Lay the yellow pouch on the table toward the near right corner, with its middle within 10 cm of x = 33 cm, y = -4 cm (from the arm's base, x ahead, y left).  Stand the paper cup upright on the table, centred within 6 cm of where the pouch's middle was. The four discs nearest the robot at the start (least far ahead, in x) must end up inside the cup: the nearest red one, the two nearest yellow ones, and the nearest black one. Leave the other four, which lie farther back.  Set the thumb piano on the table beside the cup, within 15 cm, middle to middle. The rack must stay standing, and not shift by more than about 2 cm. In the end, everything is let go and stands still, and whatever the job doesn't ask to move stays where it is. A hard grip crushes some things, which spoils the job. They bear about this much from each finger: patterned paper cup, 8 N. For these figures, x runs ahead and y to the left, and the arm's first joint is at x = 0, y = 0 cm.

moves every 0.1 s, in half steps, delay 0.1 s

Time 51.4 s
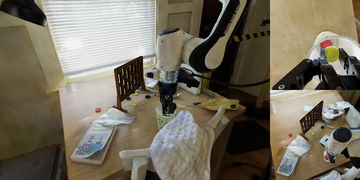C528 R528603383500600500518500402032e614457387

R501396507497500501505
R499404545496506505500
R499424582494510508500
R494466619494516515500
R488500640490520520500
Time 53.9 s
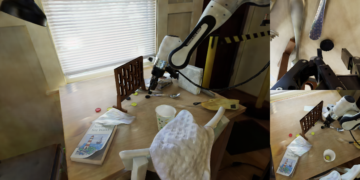C528 R516613456464593503493500400040e621484416

R497504503
hold
hold
hold
hold
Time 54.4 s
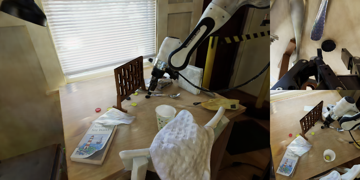C528 R515615457462593502492499400040e621486417

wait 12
R503500497
R503502497
R503502497
R492510499501500498518
R480518502501500498518
R480530502501500498515
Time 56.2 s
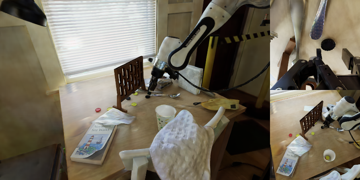C528 R514614457462593503492500400047e620486417

R482542508501500498507
R485548509
R488548513
R490540513
R488528514
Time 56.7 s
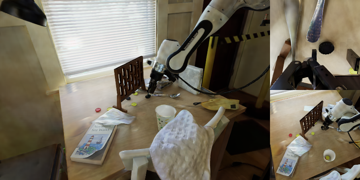C528 R513618456464593502493500400058e618488416

R488520514
R488516513
R488516513
R489516511
R490516509
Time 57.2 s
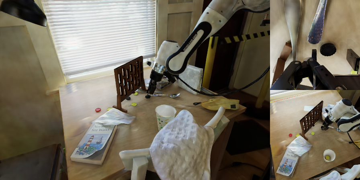C528 R513620456464593502492500400058e618490416

R493514506
R496508505
R498502504
hold
R502496501
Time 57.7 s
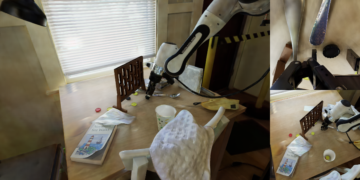C528 R512622457463593503492500400058e617492417

R503496499
R503498497
R503498497
R503498497
R503498497
R503498497
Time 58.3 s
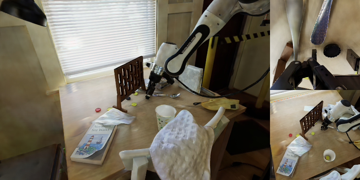C528 R512622458463593503493500400058e617492417

R503498497
R503498497
R503498497
R503498497
R503498497
R503496499
R503496499
R503496499
R503496499500502500460
R502496501500502500460
R502498501500502500460
R502500501500500500460
R502500501500500500463
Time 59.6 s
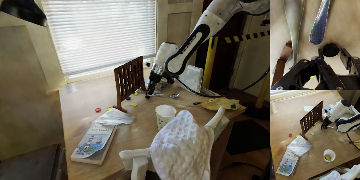C528 R512621457463593503492500400033e617492417

R501502503500500500471
R501502503500500500471
R501502503500500500471
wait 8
R503480497
R509456495
R518426457497502497490
R527400418494504493490
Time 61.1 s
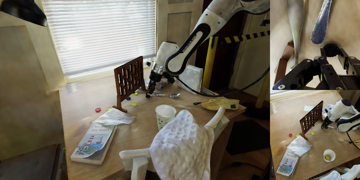C528 R512620458463593503492500400029e617489416

R534388371489512485490
R543386343486520477490
R548392325484524470490
R551396318485528468490
R551404318490528468490
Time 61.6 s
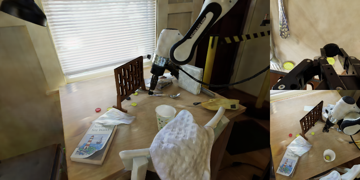C528 R516603436473596500483495402029e618470405

R552410320493528469490
R554420321498524469490
R552428322500520470490
R549450330502514475490
R542470336501508481490
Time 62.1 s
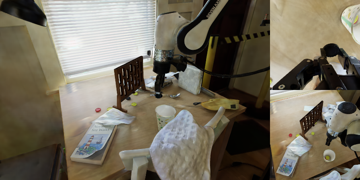C528 R524590403493600499469497405029e618453385

R534514376501504487490
R525552413499504493490
R514574456
R500586485
R487578495
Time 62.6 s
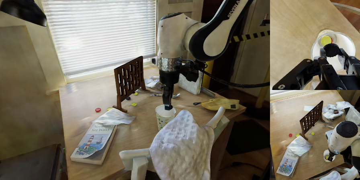C528 R531593383502600501467502406029e617449376

R482568492
R476544490
R472524490
R472510490
R471506492
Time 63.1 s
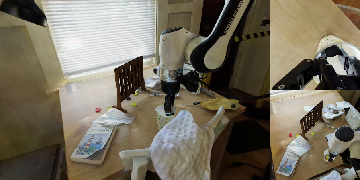C528 R532603384502600500466501406029e612454379

R473506491
R480506492
R487508495
R494506500
R497504501
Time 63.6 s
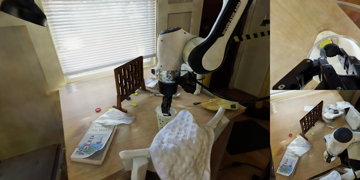C528 R529603382500600500466500406029e611455379

hold
hold
R502496501
R503496499
R503496499
R503496499
R503496499
R503496499
R503496499
R503496499
R503496499
R503496499
R503496499
R503496499
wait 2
R503500497
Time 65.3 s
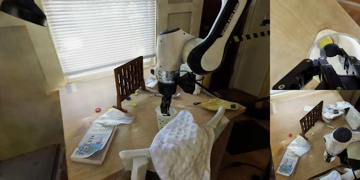C528 R528603383500600500466500406029e611455379

R503500497
hold
hold
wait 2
R500478500500500500514
R500456500500500500511
